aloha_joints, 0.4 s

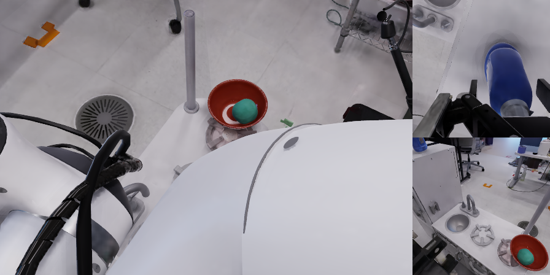R joints 62 38 -36 -105 33 143 -18, 598 333 449, 15 7 -99, -45 89 0, 71. Camera 296 347 1088, 28 -42 -86, -83 -56 0
[1.080, 0.656, -0.621, -1.832, 0.575, 2.493, -0.308, 0.81]

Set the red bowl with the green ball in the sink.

[1.083, 0.661, -0.626, -1.819, 0.570, 2.485, -0.298, 0.82]
